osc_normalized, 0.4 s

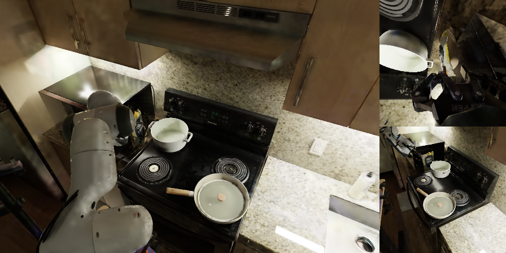R 534 633 194, 57 29 -77, -46 89 -1, 45. Camera -57 -325 1097, 60 47 -65, 62 -78 0

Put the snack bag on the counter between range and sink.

[0.031, 0.013, -0.040, 0.000, 0.000, 0.000, -0.04]
